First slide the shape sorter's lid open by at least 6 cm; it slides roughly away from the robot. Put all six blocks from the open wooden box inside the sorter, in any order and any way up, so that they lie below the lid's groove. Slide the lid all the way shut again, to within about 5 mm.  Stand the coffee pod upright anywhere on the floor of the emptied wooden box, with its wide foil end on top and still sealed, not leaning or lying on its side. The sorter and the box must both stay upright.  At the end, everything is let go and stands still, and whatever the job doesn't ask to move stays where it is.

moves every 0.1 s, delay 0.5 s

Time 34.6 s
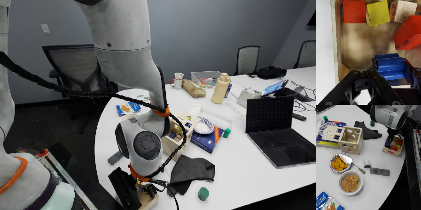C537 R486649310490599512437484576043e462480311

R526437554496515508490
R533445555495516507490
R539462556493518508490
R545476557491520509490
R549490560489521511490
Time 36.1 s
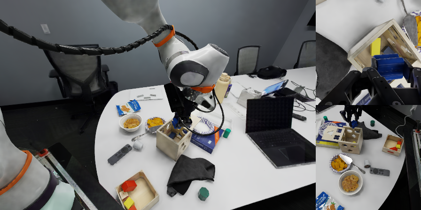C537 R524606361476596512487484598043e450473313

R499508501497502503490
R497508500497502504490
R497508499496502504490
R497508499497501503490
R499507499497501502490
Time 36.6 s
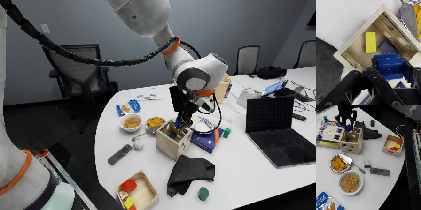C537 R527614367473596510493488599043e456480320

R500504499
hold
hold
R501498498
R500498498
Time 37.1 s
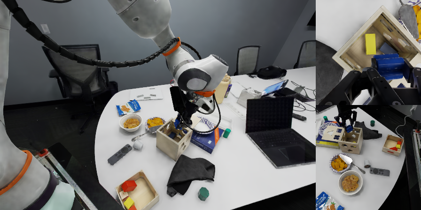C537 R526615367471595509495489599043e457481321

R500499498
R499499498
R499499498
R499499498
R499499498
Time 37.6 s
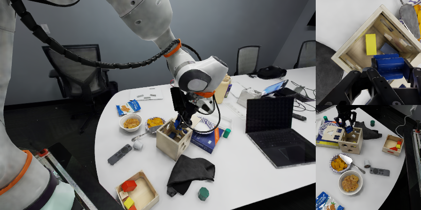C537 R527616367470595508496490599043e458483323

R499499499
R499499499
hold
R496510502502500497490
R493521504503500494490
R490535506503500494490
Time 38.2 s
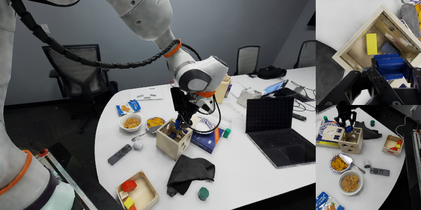C537 R527616367470595508496491599043e458483323

R487544508503500495490
R488550509503500497490
R490553509503500498490
R495547508503500498490
R497540507504500498490
R500532507504500497490
R502526507504500497490
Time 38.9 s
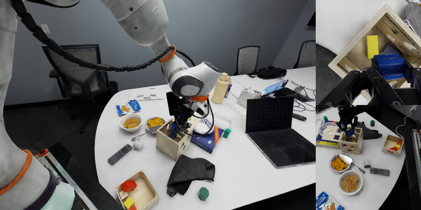C537 R523624367474596507495492600043e458484324

R502523507504500498490
R502522507504500498490
R502515505504500498490
R502510503504500498490
R503506503504500498514
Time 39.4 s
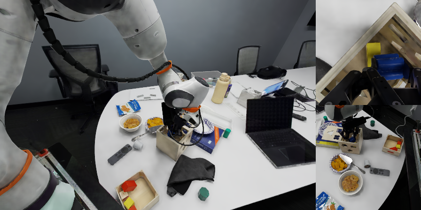C537 R519638369474596507496492600043e461490329

R504505503504500498505
R504505503504500498505
R504505503504500498500
R504505503504500498500
R504505503504500498500
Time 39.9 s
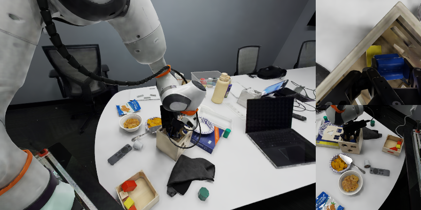C537 R517642369474596506495492600043e462492331

R502506502503500498500
R501505500
R500504500
R499502500
hold
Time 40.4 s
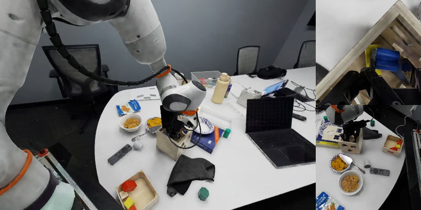C537 R518642369474596508495491599047e462492331

hold
hold
hold
R500492497
R500485494
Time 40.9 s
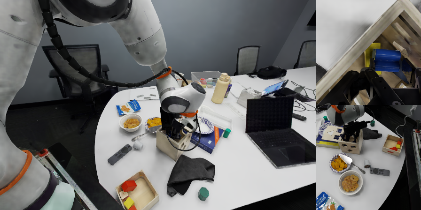C537 R518643370476597510495489599047e462492330

R504469492
R508453491
R510438489
R509429487
R500431477499497502500
R492436468499496502500
R472459449500490501487
R456478434502484499487
R444494422504480498480
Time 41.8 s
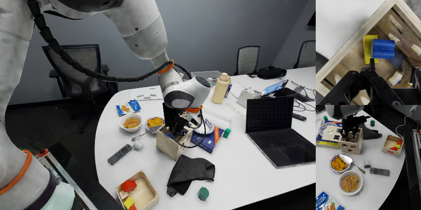C537 R523633369478597512495487599047e460487327

R440501417505478497490
R440501417506477496481
R441499419507477495490
R443498423507477494483
R444499426508477494491
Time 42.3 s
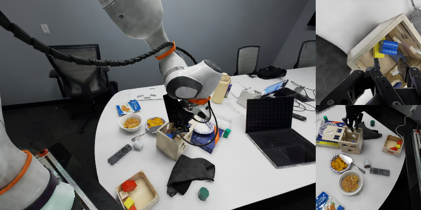C537 R521618357477597513485483597034e452476316

R449507440507480495487
R455515452507482495494
R466526473505488496495
R476534487503493497500
R487532497501496498500
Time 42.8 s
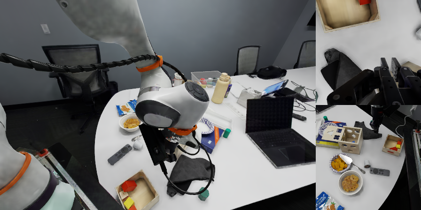C537 R501622326478597513458478588009e445468302

R494529500
R500520500
R506512501
R509505501
R510502502
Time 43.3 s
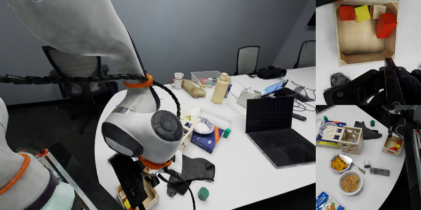C537 R486629312480596518443474578000e442466298

R509500502
R508500502
R506501502
R504501502
R501501501
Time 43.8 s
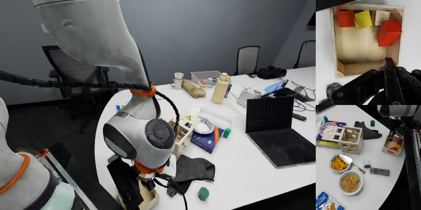C537 R483635311480597516441475577000e448469303

hold
hold
hold
hold
hold
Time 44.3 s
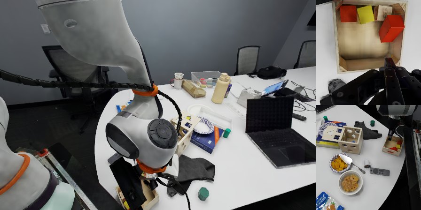C537 R486635312481597516441475577000e449470303

R498511503
R496522505500501501500
R495532506
R496538504
R498536501
R499532499
R501527498
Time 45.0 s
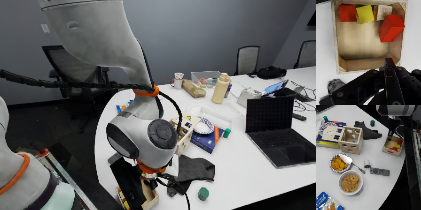C537 R485636312481597517441474577000e450471305

R501523498
R501520498
R501519498
R500517497
R499515495
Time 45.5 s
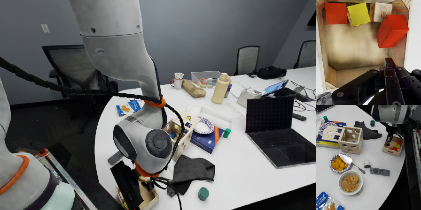C537 R482647315479596518442473577000e459478311

R497511492
R496508490
R495505489
R495504489
R495504489
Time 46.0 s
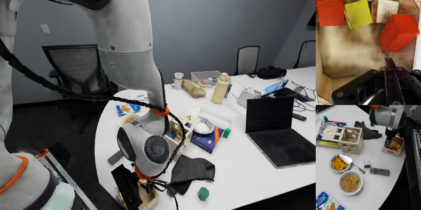C537 R481654316479596518442473577000e465484314

R494503489
R495502490
R497501492
R503496496
R508492499
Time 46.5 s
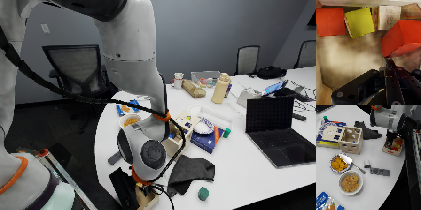C537 R479656315479596518442473577000e468486315

R511481498
R513469496
R513456492
R509445490
R499449494496512500514
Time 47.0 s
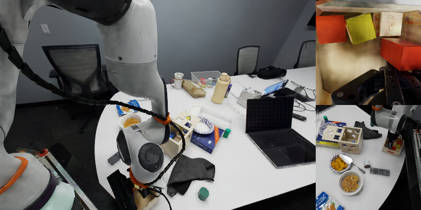C537 R478657314479596518442473577000e468486315

R490457498493522501505
R484468501489532502509
R482477500486537503500
R484483498483540503511
R486486497482542502506
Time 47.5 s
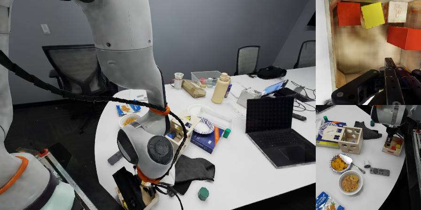C537 R485649312480597515442476577001e463481312

R488488496482543502511
R488488496482543501506
R489488496482543501511
R488488497482544501507
R487488498482544501512
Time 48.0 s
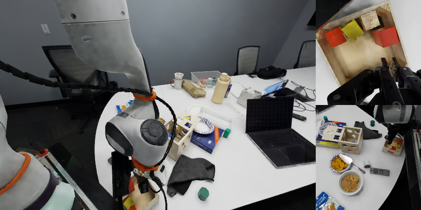C537 R482641312482598510479486597015e452473311

R485489500483544502506
R483489501484543503511
R483490501485543503506
R486492501489530502506
R490494501494518502500
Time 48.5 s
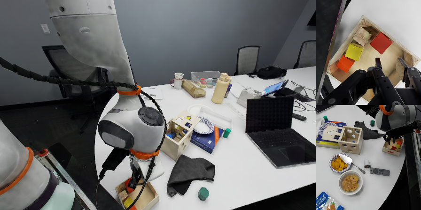C537 R480639311481598497533509594031e445472315

R493495500497509502500
R494496499498505502500
R495496499499503502500
R494496501
R495496502
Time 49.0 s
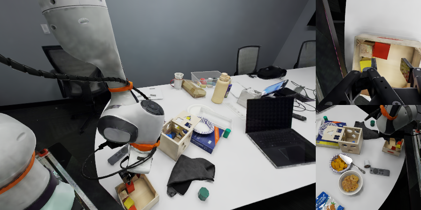C537 R476637311477597489572525565043e440471318

R496497503
R497498503
R498499501
R498499500
R498500499
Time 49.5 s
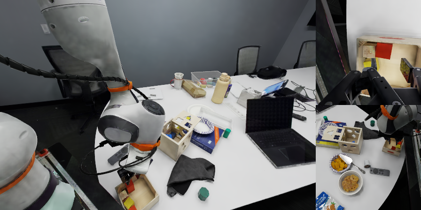C537 R476636310475596488575527560043e439471318

hold
hold
hold
hold
hold
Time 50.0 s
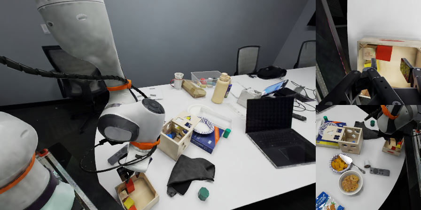C537 R475636311474596489575527560043e438470317

R500509499499504497500
R498517499498508496500
R498523497498508494500
R499527493498504494500
R500527489498501494500
R501526488499499495500
R502525490499499495500
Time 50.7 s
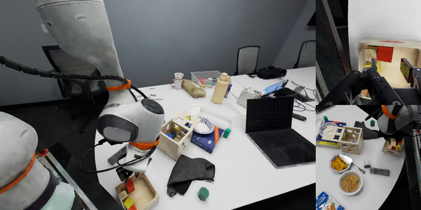C537 R474636312474596490577527558043e439471317

R504524492500499496500
R504523493499498496500
R504522493499498497500
R503516493499498498500
R502510494
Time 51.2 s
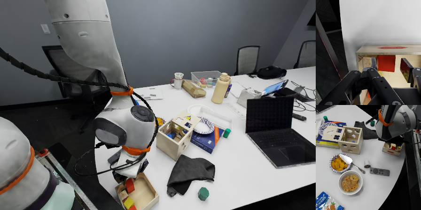C537 R471642312479598492582522553043e443475322

R502507494499499499460
R502506495499499498460
R502505496499499498460e502507509
R501505496498499499469e502507509
R502506496498499499470
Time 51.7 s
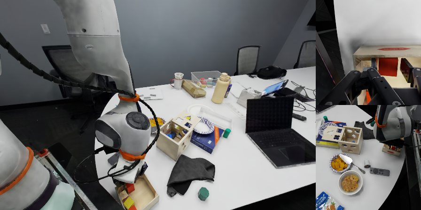C537 R471647311482598493582518553043e448479325

R501506496498498499470
R502505496
R501505496
R501505496
R501505496
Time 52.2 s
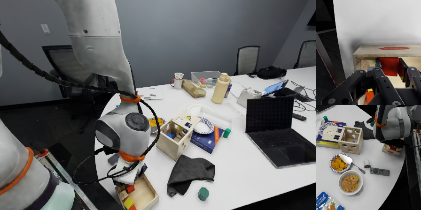C537 R471647311483598494583518553030e449479326

R501505496
R501505496
R501505496
R501505496
R501505496
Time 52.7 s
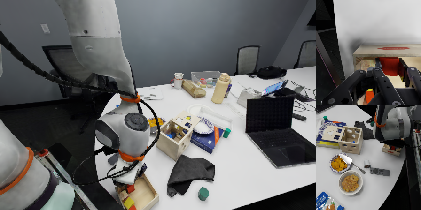C537 R471647311484598494582517554030e449479326

R504498495
R506491494
R509479496497500502490
R509468500497501504490
R505454508499502506490
R501444514501503507490
R499439523503501506490
R498438530504498506490
R500440543506492504490e496470361
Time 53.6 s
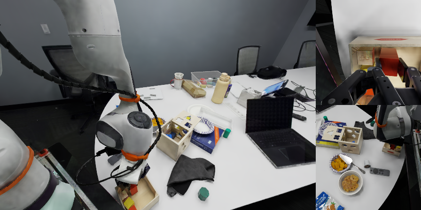C537 R476646308485598490581518556030e446478325

R505440553507486502490e502481368
R516439561507481499490e504490392
R527438565507479496490
R534447563506474493490
R536459558503469491490
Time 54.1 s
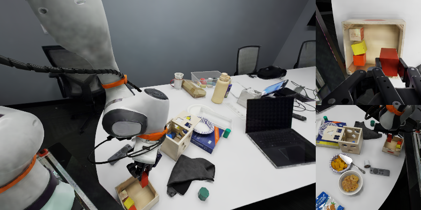C537 R487628311486598483578521558030e435468311

R538474556501462489490
R540485556499459487490
R546492557499457485490
R549497556499458484490
R547508544497465485490
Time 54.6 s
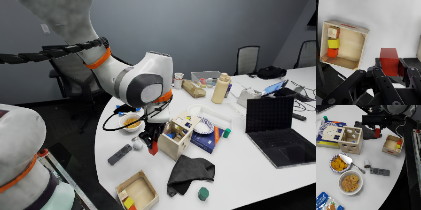C537 R497609335496599490560511579030e435463286

R542518533496471487490
R531526517495482491490
R522528504495490495490
R514520497496496498490
R508510497
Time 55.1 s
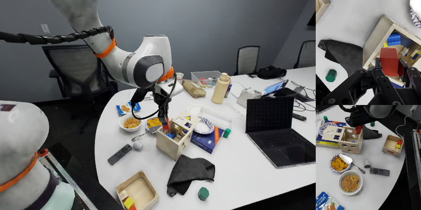C537 R511601360515599501513497599030e433464300

R504502498
R502498499
R500498499
R499498499
R499498499
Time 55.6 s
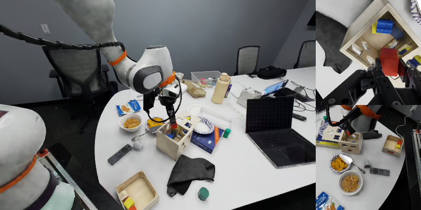C537 R520609366525597500493501600030e431470321

R498498499
R497498500
R497498500
R497499500
R497499500
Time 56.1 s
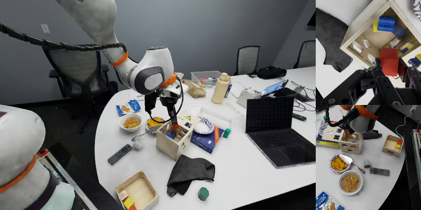C537 R522609366526597500493502600030e431471322

R497500499
R497501498
R497501498
R497501498
R498501498
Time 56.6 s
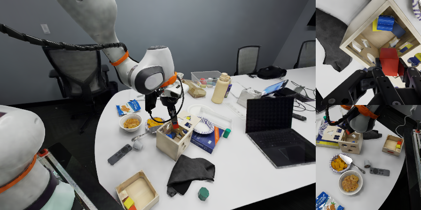C537 R522609367525597501493501600030e432471322

hold
hold
hold
hold
hold
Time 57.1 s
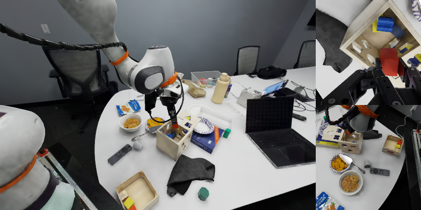C537 R521609366525597501493501600030e432471321

R504513501
R508526502
R513539502
R521547502499500496490
R525553503499500495490
R526557504498500495490
R525557505498500496490
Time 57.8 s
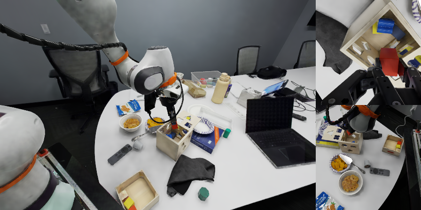C537 R520610366523597501493501600030e433471322

R525557505498501496490
R523549505499501496490
R520542505499501496490
R517535504500500497490
R515530504
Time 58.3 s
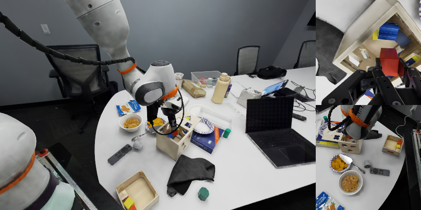C537 R523624366523597502492500600030e440478329

R513527503
R513526502
R508519500
R504513498
R502510498500501497514
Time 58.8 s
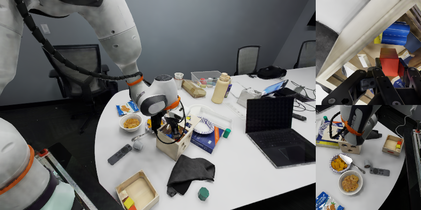C537 R527637367524597501492501600030e449488337

R502509499500501498505
R502510498500501498505
R501510498
R501510498
R501510498
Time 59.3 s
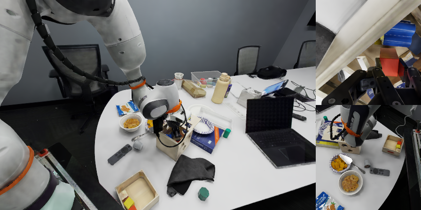C537 R529641367524597501492501600030e452491338

R501510498
R501509498
R501508498
R501505499
R500505498
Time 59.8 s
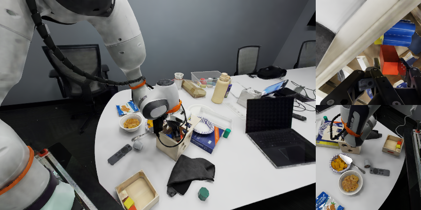C537 R529641367524597501492501600035e452491338

R500505498
R500505498
R500505498
R500505498
R500505498
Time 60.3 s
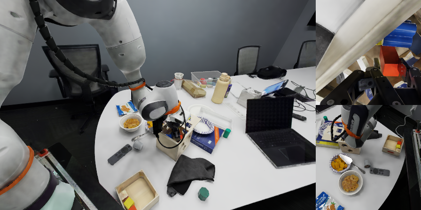C537 R530642367526597502493500600035e452492339

R500505498
R500505498
R500505498
R495500495
R490496493
R485480493
R481465493
R477446494
R474430498
R466424493501502504500
R459426487500504506500
R448450463497512510500
R440474443495520514500
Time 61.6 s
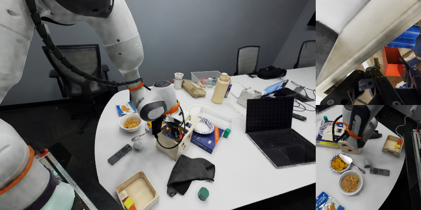C537 R529640366528596500492502600035e449490338

R435496428493525517500
R434507421491527517500
R436510421491527517500
R436510423491528517500
R436510425491528517500
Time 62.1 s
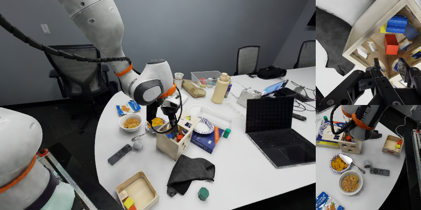C537 R523619361528596496498505600035e434477330

R437510427492528517500
R440513433492527516500
R443516438492527516500e512500494
R452523452495520512500
R462528463497514508500
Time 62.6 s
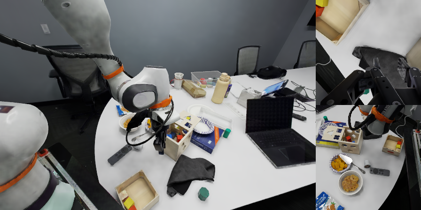C537 R504622330507597477528520594035e429471323

R473527476498507505500
R483524484499502503500
R490516492
R494508498
R497502502
